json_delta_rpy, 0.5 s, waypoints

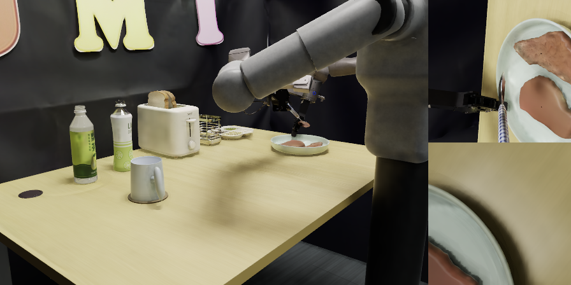R 485 -335 33, 12 40 -91, 58 -77 -27, 5. L 395 -134 175, -4 -85 -53, -12 53 -84, 10. Camera -284 1019 377, 64 -73 -24, -76 -65 -1

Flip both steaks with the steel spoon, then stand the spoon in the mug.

{"right": {"position": {"x": -0.9, "y": -0.8, "z": -0.1}, "grip": 0.00}, "left": {"position": {"x": -1.0, "y": -0.8, "z": -0.3}, "rotation": {"roll": 14.3, "pitch": -45.6, "yaw": -38.4}, "grip": 0.00}}
